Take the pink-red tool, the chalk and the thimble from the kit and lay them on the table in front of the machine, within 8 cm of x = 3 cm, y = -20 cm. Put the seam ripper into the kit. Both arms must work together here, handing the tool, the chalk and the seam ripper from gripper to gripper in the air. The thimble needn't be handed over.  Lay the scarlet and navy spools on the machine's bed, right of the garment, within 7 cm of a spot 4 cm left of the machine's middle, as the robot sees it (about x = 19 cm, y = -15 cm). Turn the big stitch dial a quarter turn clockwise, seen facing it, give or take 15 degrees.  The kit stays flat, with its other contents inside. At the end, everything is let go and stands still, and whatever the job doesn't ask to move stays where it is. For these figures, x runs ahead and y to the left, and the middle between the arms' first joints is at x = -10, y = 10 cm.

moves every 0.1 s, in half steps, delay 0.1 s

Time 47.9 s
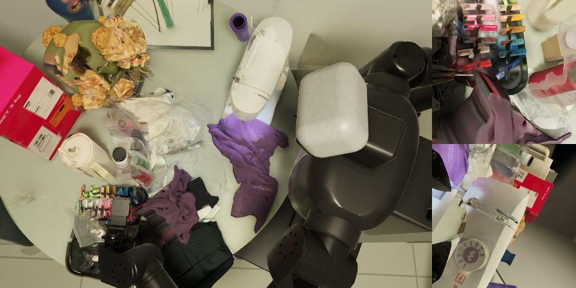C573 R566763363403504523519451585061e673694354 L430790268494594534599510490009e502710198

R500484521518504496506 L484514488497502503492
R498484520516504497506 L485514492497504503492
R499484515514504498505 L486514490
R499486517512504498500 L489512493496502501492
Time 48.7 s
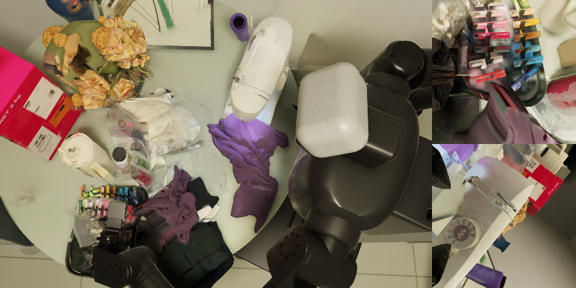C573 R565758369404502529521435573067e675689349 L424794264492595530598513485009e500711201

R501494508508502498500 L492506496
R499492509506502500500 L492506496
R499492509506502500500 L494506496498502501492
R501494508506502498500 L494506496
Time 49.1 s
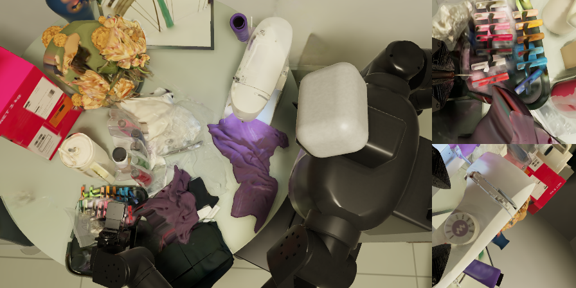C573 R565756371405501530521431569067e675688348 L422795263492596528598513484009e499712202

R501494508506502498500 L495506497
R500494506 L495504497498502501492
R500494506506500498500 L495504497
R500496506506502498500 L495504497
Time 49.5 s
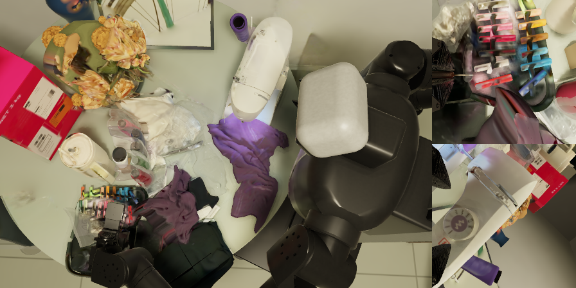C573 R565755372405501531520428567067e675687347 L421796263492596528598513483009e499712203

R500494506506502498500 L496504495
R500494506 L497504497498500501492
R502494506504500501500 L495504497
R502496506506502500500 L496506499498502501492
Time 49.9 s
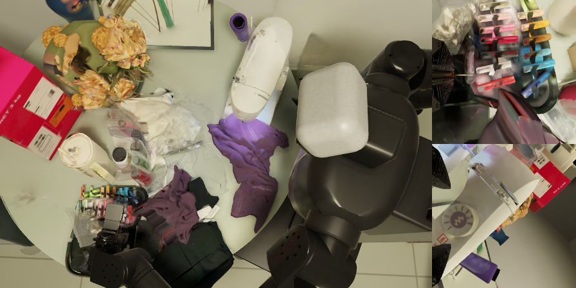C573 R564754373405501531521426564067e675687346 L420797262491596527598514483009e499712204

R500496506506502498500 L495504497
R498494507 L497504499
R499496504 L497502497
R501498504502502499500
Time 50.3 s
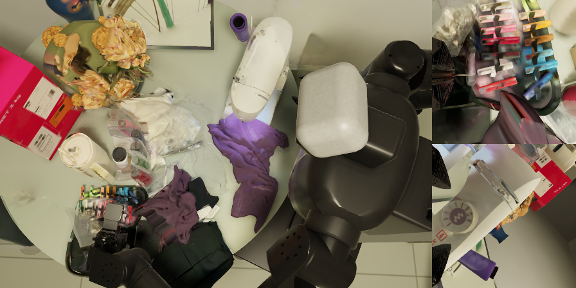C573 R564754374405500532521424562067e675686345 L420798262491596526597514482009e498712204

hold
hold
hold
hold
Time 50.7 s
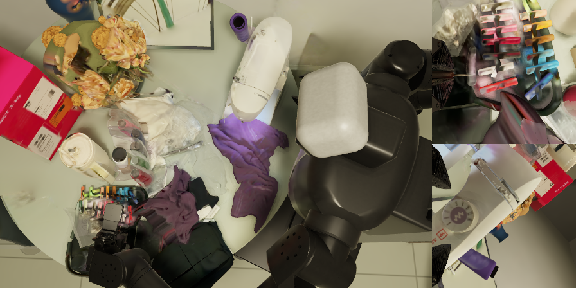C573 R564754374405500533521424561067e675687345 L419798262491596526597514482009e498712205

R489500504 L498512501
R477500507 L496522499
R471498507 L496528499
R469498508 L494526500499500503492
R469498508 L494526502
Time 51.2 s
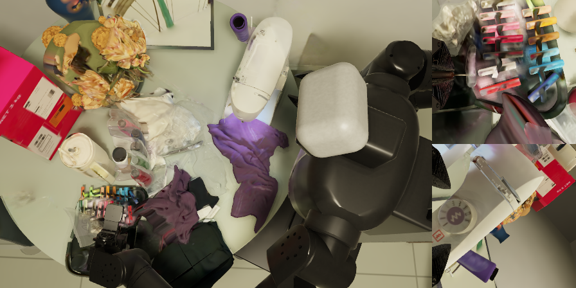C573 R560754376406501533521424561067e675689345 L418802262491596526597514482009e498714207

R473496507501498502500 L496524501
R477498505 L498520501
R479498507 L497518499
R484498503 L498514501
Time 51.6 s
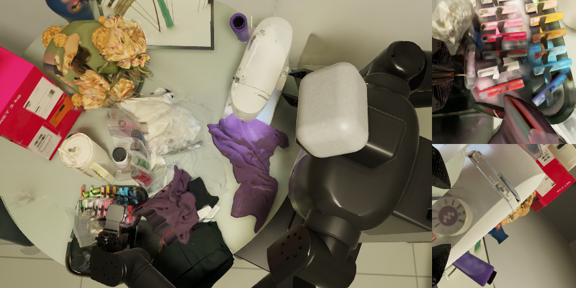C573 R555754377405501532520423561067e674692346 L418807262491596526597515481009e498716209

R488498502 L500512500
R492500501 L500506500
R494498500
R497498499500500500472 L499502498500500500514
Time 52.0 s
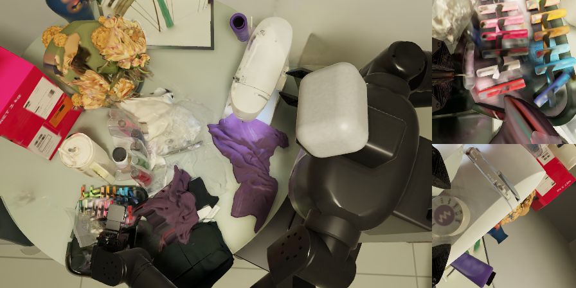C573 R554754378405500532521423561067e674693346 L418808262491596526597515481009e498716210

R497500499500500500472 L499502498500500500512
R499500498500500500478 L500500500500500500510
R500498500501500502490
R500500500501500502490
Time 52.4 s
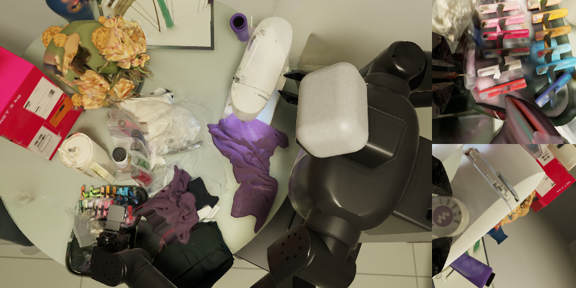C573 R554754377405500532520423561050e674693346 L418808262491596526597515481019e498716210

R500500500500500500490
R500498500
R500500500496500501490 L503488503501498497500
R500500500490500503490 L508478504503494497500
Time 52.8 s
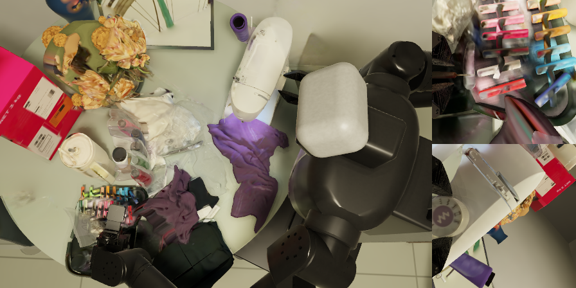C573 R554754377405500532521424562050e674693346 L418808262491596526597514482020e498716209

R498500501489500504490 L506470504505492496500
R498500501489500504490 L509472501505494496500
R500500500491500505490 L509472501505494496500
R500500500491500505490 L509476501505494496500
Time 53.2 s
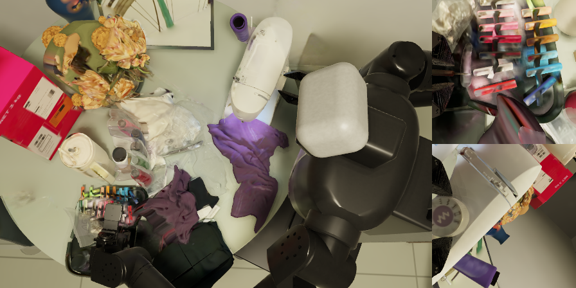C573 R554754377405500532523430567050e673693347 L420802263492595529598512487020e498715207

R498500501490500503490 L507478502505494496500
R498500501492500502490 L509480501503496497500
R500500500494500502490 L506482500503496497500
R500500500494500502490 L506484500
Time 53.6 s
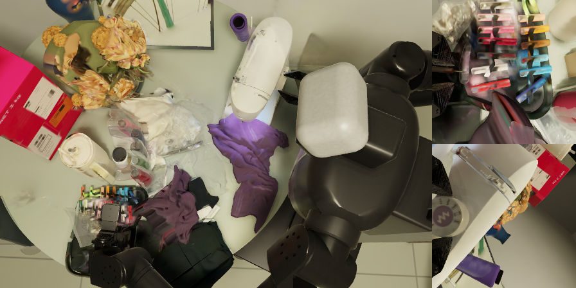C573 R554754378405500533525434571050e673694349 L421798264493595532599510491020e499714205

L504490499
R498500501485500505490 L507496502505494496500
R498500501473500509490 L510502505508488493500
R500500500472498511490 L510502505508488493500
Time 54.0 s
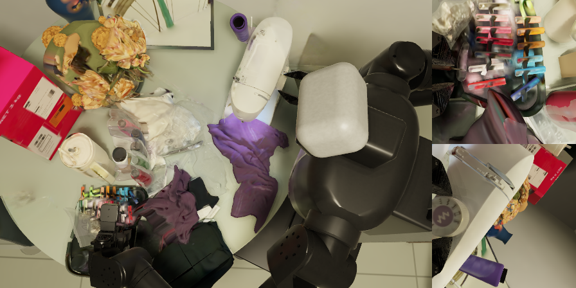C573 R554754378406500533527444578050e673694351 L422796264494594534600508496020e499713204

R500500500474498511490 L511500509506492494500
R497500499477500507490 L509500508506492494500
R497500499479500507490 L508502506506492494500
R497500499485498505490 L505502503503494497500
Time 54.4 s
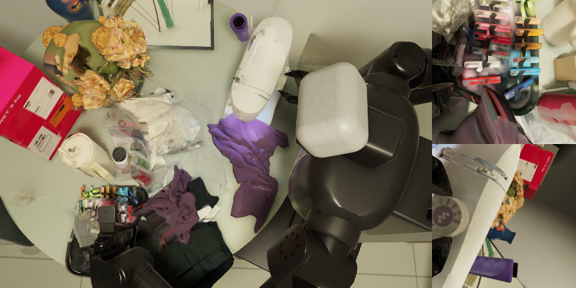C573 R554754378406500533530460587050e672695355 L424796266496592538600504501020e500714204

R497500499487498506490 L504504501501496497500
R497500499485498507490e497508503 L506504506503498497500
R497500499483500506490 L506504506
R497500499485500505490 L505504503502496499500
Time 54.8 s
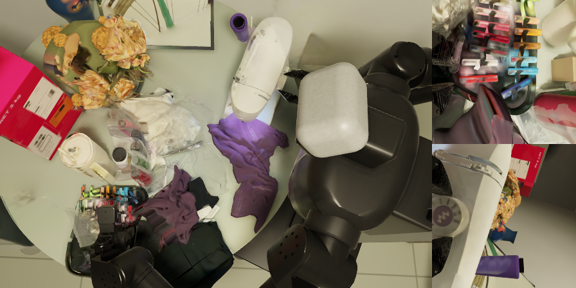C573 R554753378406500533531471590050e672696357 L425797267496592539600502503020e500715204

R497500499483498506490 L506504504
R497500499483498506490 L506504506501498497500
R497500497483498507490 L506504506503498497500
R497500497483500507490 L504504505
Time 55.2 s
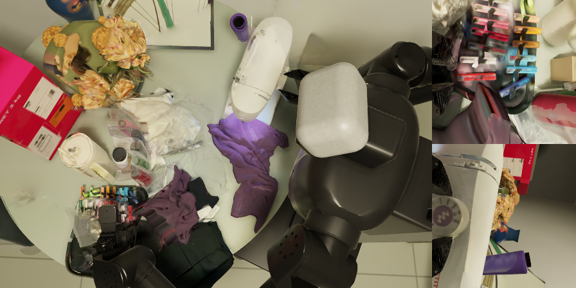C573 R554753378406500533532483593050e671697359 L425797268496592540600502505020e501715204

R497502497483500506490 L503504503501496497500
R497500497483498506490 L506504504
R497500497489498504490 L503502503
R497500497459498515490 Le507510502
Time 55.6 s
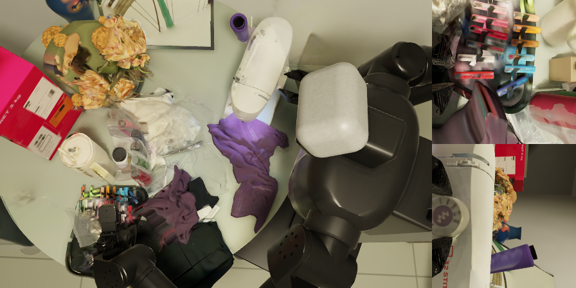C573 R554753378406500533533496594050e670699364 L426798269497591541600501507020e501716205

R497500497423498527490 Le507510502
R496502495421498528490
R496500495428498525490e471520553
R496500493444498520490
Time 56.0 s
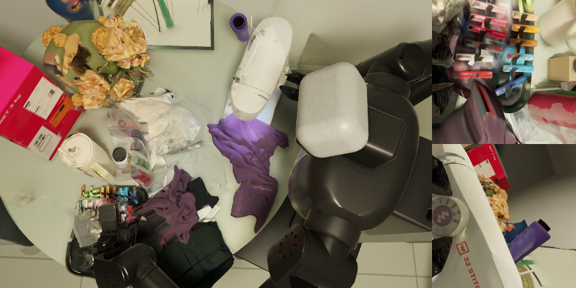C573 R554753378406500533528551581050e665702373 L426798269497591541600501507020e502717205

R496500493459498515490
R496500493480498509490
R496498493
R496498493
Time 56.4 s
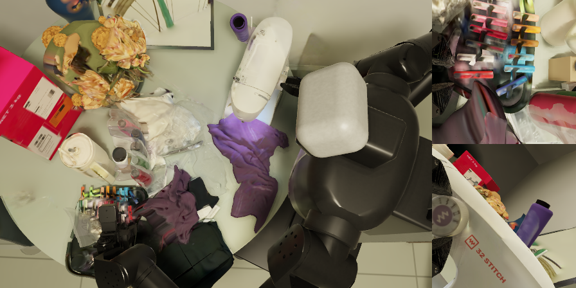C573 R554753379406500533525567570050e663703378 L426798269497591541600501507020e502717205

R496500493
R496500493
R496498493
R496498493
R496500493
R496500493500498500519
R496498493500498500519
R498496494500498500516
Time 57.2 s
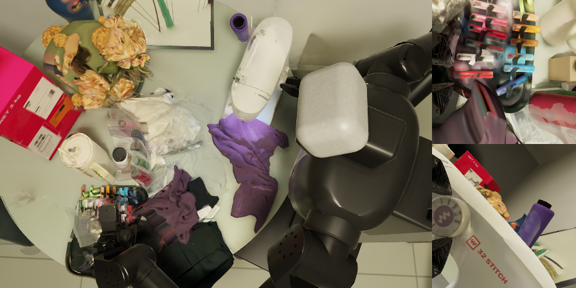C573 R553753378405500533524567570061e663703378 L426798269497591541600501507020e502717205

R500500500500500500506
hold
hold
hold
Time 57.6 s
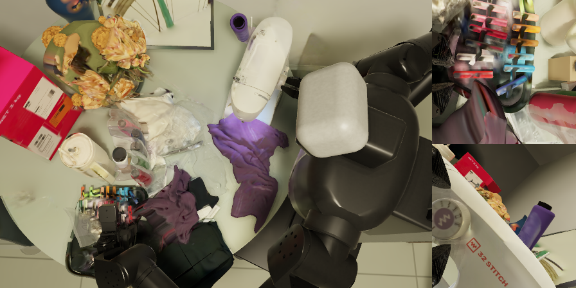C573 R553753378405500533524567570068e663703378 L426798269497591541600501507020e502717205

hold
R508500498 L501510504502500499500
R515500495 L501516508
R519500494 L501518508
R518502492 L499516509
R517502493e514488479 L497514509
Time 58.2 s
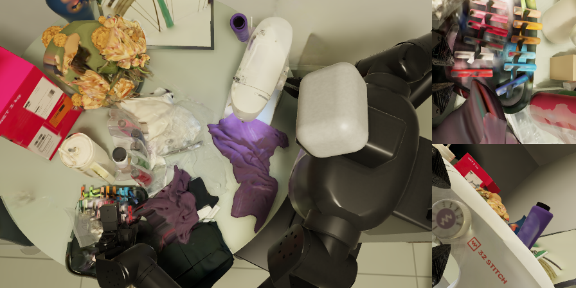C573 R556753377405499533524567570068e664702377 L426802270497591541600500507020e502719207

R517502493e517488475 L497510509
R516502499 L497508509503498501500
R512500498 L496508508
R510500499 L500508506
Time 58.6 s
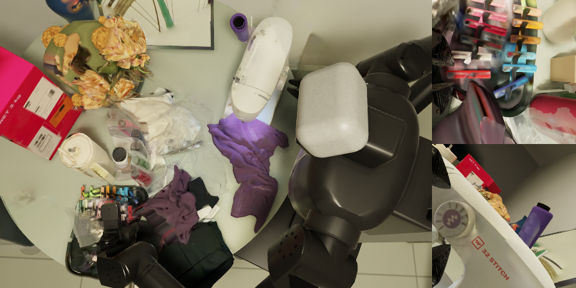C573 R559753376405500532524567570068e666701374 L426804271496591542600500508020e502720208

R510500497 L500508506
R511502496e512490479 L499508504
R511502496e514488477 L497506505
R509500501 L496504506
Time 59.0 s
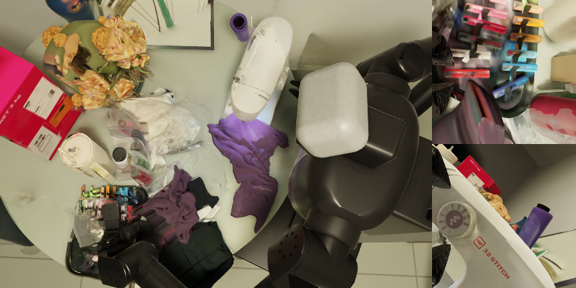C573 R560753375405500532524567570068e666700372 L426805272497591542600500508020e502721209

R506500498 L496504508
R507500496 L497504505
R508500498 L497504505
R510500497e509490482 L497504505
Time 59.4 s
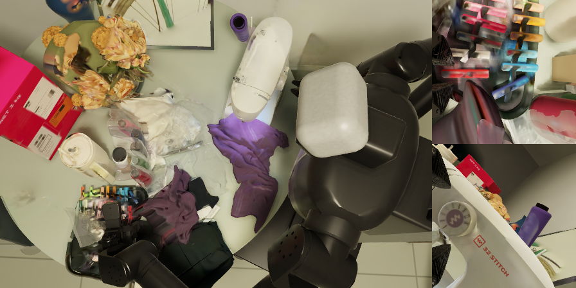C573 R561753375405499533524567570068e668699370 L426807272497591542600500508020e502721210

R510502497e510490480 L498504507
R508500499 L496504506
R506500500 L496502506
R508500498 L496502506
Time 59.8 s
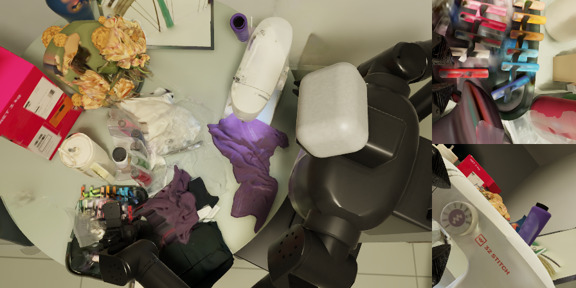C573 R563753374405500532524567570068e669698368 L426808273497591542600500508020e502722211

R506500498 L496502506
R504500499e506494487 L497500505500500500480
R504500499e506494487 L497500505500500500479
L495500504501500502486
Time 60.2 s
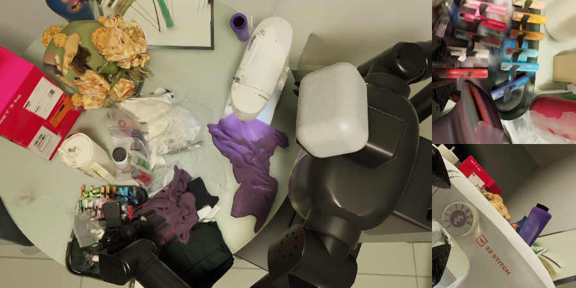C573 R563753374405500532524567570068e669697367 L426808273497591542600499508012e501722211

L497500503501500502490
L497500503501500502490
L497500503501500502490
L497500503
L497500503
L497500503
L497500503
L497500503
L497500503
L497500503
L497500503
R501506489507494496500 L497488499
R500514481514488491500 L498478494
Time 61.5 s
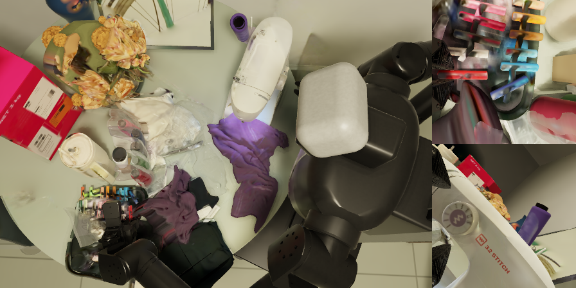C573 R563753373405500531523565572068e670696367 L426808273497590543600499508010e501721211

R503520478517484488500 L498470492
R501514485512490492500 L498478494
R501514485512490492500 L503478495
R501516479516486491500 L506474494500504500490
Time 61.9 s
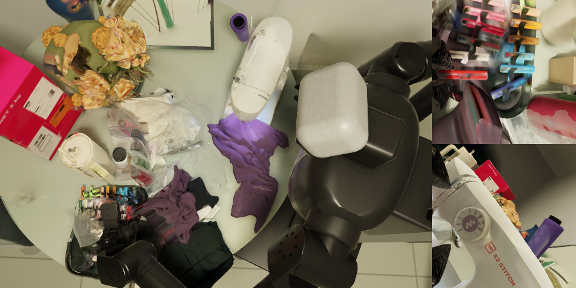C573 R563756370403503524521557579068e670695367 L426804272497590543600500509010e502720209

R503520478518484490500 L504470494
R504514486510490493500 L501478497
R504514486510490493500 L510480499501504502490
R501516477516486491500 L517480501500508500490
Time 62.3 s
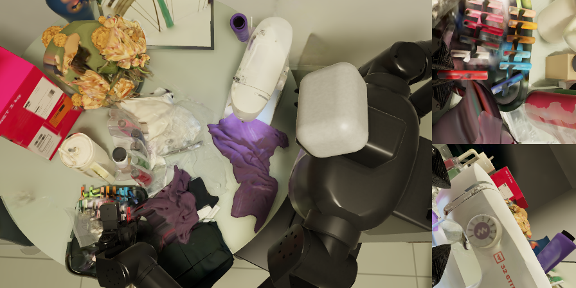C573 R564759365401507515516547587068e670694368 L428799271497590543600500506010e502718205

R501520477517484488500 L519476500500510500490
R503514484512488492500 L513482502500508500490
R501512485511490494500e504494492 L516482503500508500490
R500516479510490493500e505496490 L518480505501510502490
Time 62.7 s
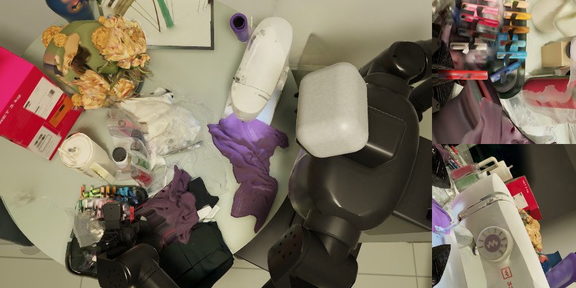C573 R564762361401511506510538592068e670692368 L431795271500591542600500500010e503716202

R497516478510490493500 L522478503501510502490
R497514478511490494500 L522478503500510500490
R497514478511490494500 L520478504500510500490
R500510485507494496500 L513484502500508500490
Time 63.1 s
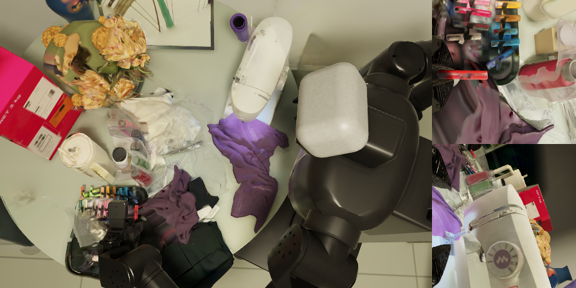C573 R563765356401516500505530595068e671692367 L435791272503591542600500494010e503714200

R495508485504496499500 L516484505500508500490
R493510477502496499500 L520482508500510500490
R490512476501496497500 L525482511500514500490
R490512476501496497500 L524482509501514502490
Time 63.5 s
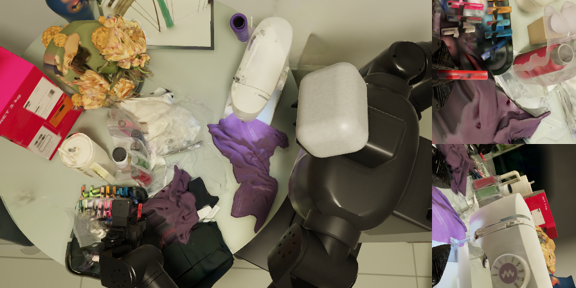C573 R563766352402517498503528596068e671693366 L439788273506591542599500487010e504712198

R489510474502494499500 L522482510501512502490
R489510474502494499500 L522480510500512500490
R491510478 L520482510500512500490
R491510478500498500500 L519484513501514502490
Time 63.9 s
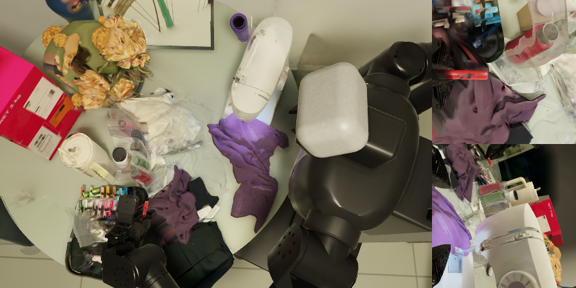C573 R561768348402518494499527596068e671695364 L443785275509591541598500479010e504711197

R488510476499498503500 L519484515501514502490
R488510475497498503500 L520484517500514500491
R486508475494498502500 L520484517500516500491e499504504
R486508475 L519484519501516502491
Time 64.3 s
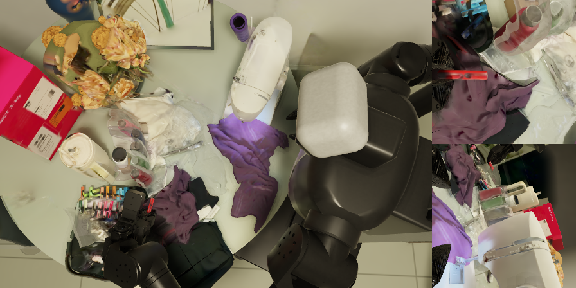C573 R559769344402516493498529596068e671698361 L447782277513591540595500470010e503710196

R489508478497500503500e497518478 L519486519501514502491
R486508477495500504500e496522474 L519488519501514502491
R484508478495500504500 L520488523501516502491
R484508478495500504500 L521488525500516500491
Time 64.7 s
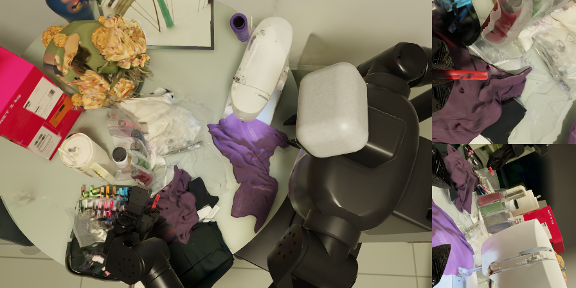C573 R556771339401514492497532595068e670702357 L451780281517591538591500460010e503710197

R486508475492502502500 L521488525500516500491
R484506476492502502500 L519488525501516502491
R487506479495500504500 L515490520501512502491
R486506482495500504500 L517490520503514501491
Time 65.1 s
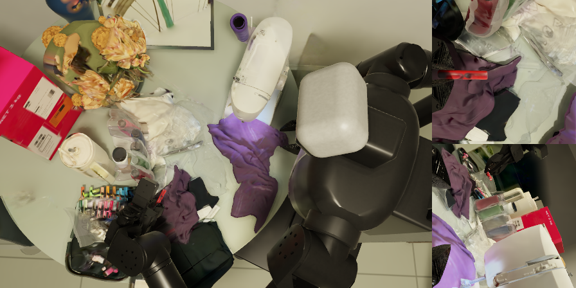C573 R553772334401511493497536593068e669706353 L455778285520591536587500451010e501711199

R483506480494500502500 L518490522503516501491
R481506479492500502500 L520490523501516502491
R481506479493502504500 L521490525501518504491
R480506477493502504500 L521490525501518504491
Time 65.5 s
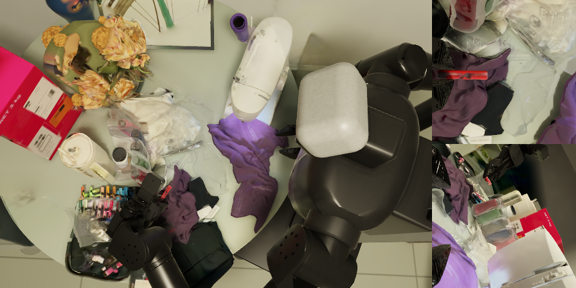C573 R550773331401509493497540592068e667709351 L459777288523591535582501443010e501712201

R486504483 L511492515501510502491
R487504487496500501495 L514492517503512503491
R482506485496500501495 L517492520504518505491
R479506480494500502500 L522492522504520505491
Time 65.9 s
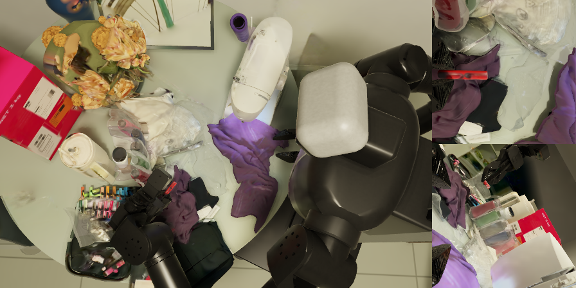C573 R547774328400507494497543590065e665713347 L462776292525591533575504434010e500712202

R477506480492500502500 L522492522504520505491
R485504486 L513494515503512503491
R485504486496500501500 L513494515504512507491
R480506483496500501500 L519494519507518508491
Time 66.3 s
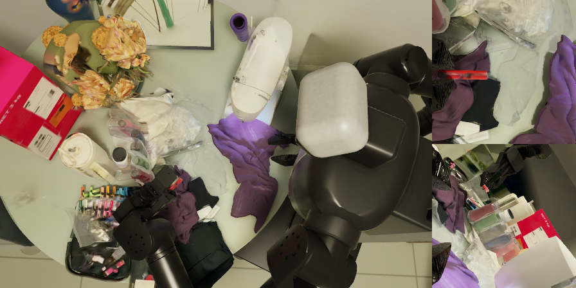C573 R544774325400505494497547588063e663716345 L465775295525591533567508427010e499712203

R475504483494500502500 L525496519507522508491
R481504487 L519498515504518507491
R479504486496500501493 L522498516507518508491
R476504485494502502493 L523496520507522510491
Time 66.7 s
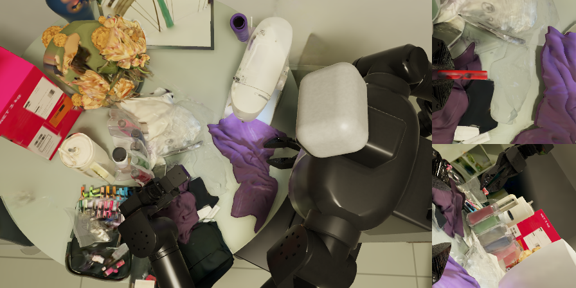C573 R540775322400504494497549587062e661719342 L469774299524591534556516419010e500713203

R474502485495502504494 L525498517508524512491
R474504485494500502494 L525496517511524513491
R473502488 L526498517511524513491
R477502488496500501500 L523500514507520510491
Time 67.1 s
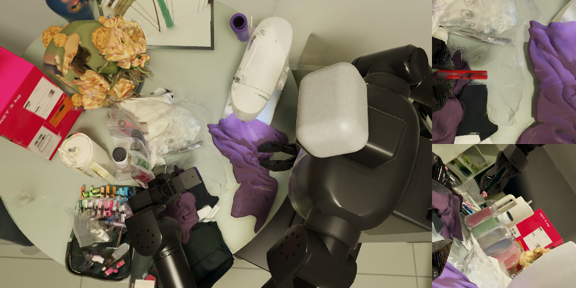C573 R535776320400503495498552585054e658722340 L474773303521591536539526412010e500712202

R475500489494500502495 L523500514510522511491
R474502490e482522510 L524498515513526515491
R479500492496500501500e484520516 L520500508510518511491
R480500490496500501495 L520500510510520511491
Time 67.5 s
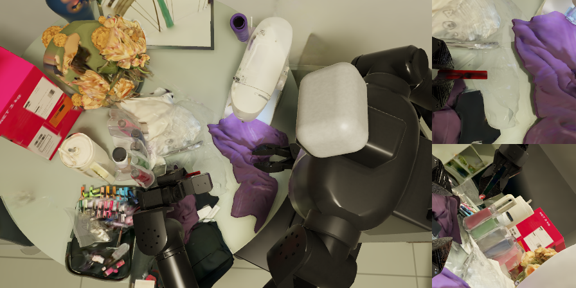C573 R530776319400502496498555583050e656725340 L478773306519590540524536410010e501712201

R477502488 L525502513514526517491
R480502492 L520502510510518511491
R480502492496500501500e483518512 L521502506510518511491
R476504491e481520512 L523500514514526517491
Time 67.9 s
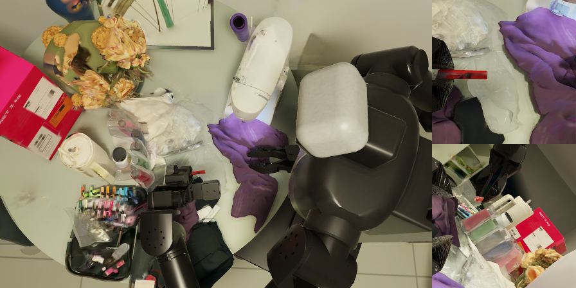C573 R527776318400502497499557582047e654727340 L481773308516588545508544411010e502712200

R482500491 L521502506509518510491
R480500492498498501493 L520500508510518511491
R478502490496500501494 L523500512514524517491
R481500493496500501495 L520500508509518510491
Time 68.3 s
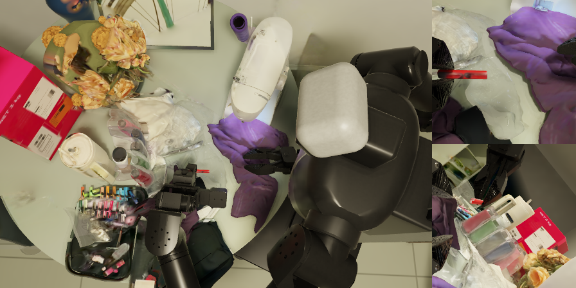C573 R522776316400501497498559581042e651730341 L485773311514585551486553416010e502711198

R485502492498500501495e485514513 L516502505509516510491e508508498
R483502493498500501500e483516518 L518500509513518513491e510508497
R482500491 L520500510512518511491
R483500493498498501495 L518498511509516510491
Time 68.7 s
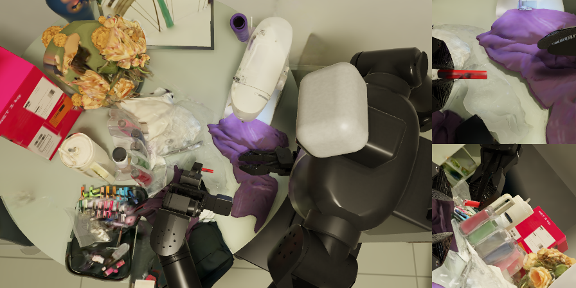C573 R519776315400500497498560580038e648732342 L488774312514582556472557423009e503712198

R483502493 L516498510509516510491
R485500492498500501500 L516496510509516510491
R487502494 L515498508509514510491
R487502494497500499500e484512516 L515498508509512508491
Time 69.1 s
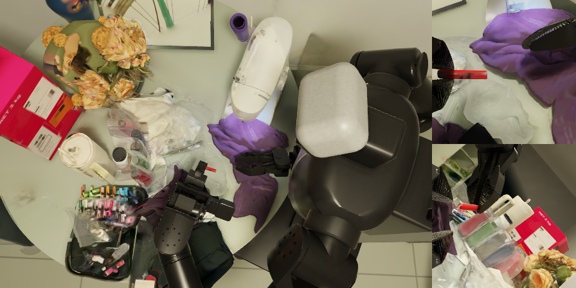C573 R517776314400500498498561579034e646734342 L491773314513579560460559430009e504712198

R488502495e483514520 L514500504506512506491
R489498493499498503500 L510498505506510506491
R492500494 L510498505506510504491
R492502494 L512498505506510504491
